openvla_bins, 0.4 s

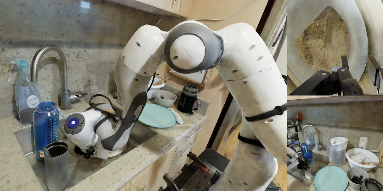R -239 261 796, -5 50 86, -23 83 -50, 30. Camera 652, 17 -90 -40

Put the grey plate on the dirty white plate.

141 72 136 76 117 132 141
